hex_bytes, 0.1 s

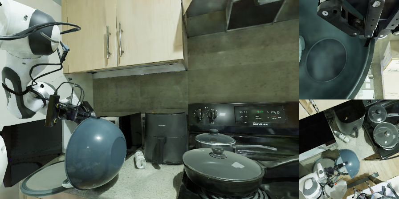R -233 66 630, 93 19 -31, 19 -98 -3, 6. Camera 359, 0 -2 100, 100 3 0

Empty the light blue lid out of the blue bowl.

7FF7F98038007F57FBFFF
